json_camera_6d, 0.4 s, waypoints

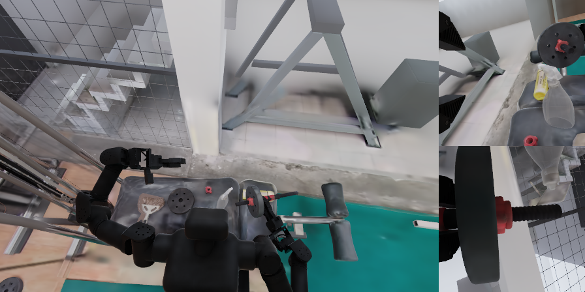R 236 307 1210, -42 -79 45, 24 -58 -78, 31. L -201 92 1139, 82 6 57, -56 31 77, 62. Camera 1400, 2 -55 -84
{"right": {"position": [0.236, 0.307, 1.210], "rotation": [-0.872, 0.220, -0.436, 0.245, -0.576, -0.780], "gripper": 0.031}, "left": {"position": [-0.201, 0.092, 1.139], "rotation": [0.125, 0.949, -0.289, -0.557, 0.309, 0.771], "gripper": 0.062}}

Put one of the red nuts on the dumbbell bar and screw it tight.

{"right": {"position": [0.193, 0.451, 1.282], "rotation": [-0.814, 0.239, -0.530, 0.268, -0.654, -0.707], "gripper": 0.019}, "left": {"position": [-0.201, 0.092, 1.139], "rotation": [0.125, 0.949, -0.289, -0.557, 0.309, 0.771], "gripper": 0.062}}
